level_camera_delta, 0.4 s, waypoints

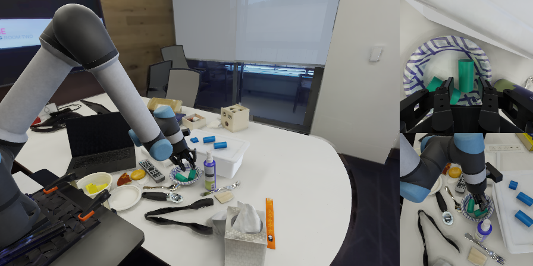R -79 582 794, 28 96 1, 94 -27 -18, 38. Camera 653, -2 46 89, 100 4 0

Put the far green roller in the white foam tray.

R512539501
